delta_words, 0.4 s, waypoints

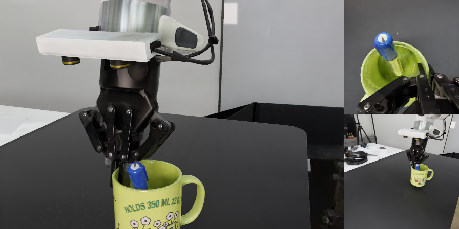R -67 212 413, -10 97 -23, -91 0 42, 8. Camera 316, 0 29 96, 100 0 0

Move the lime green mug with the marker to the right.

R right 54 up 17 away 160 ccw 10 close 8
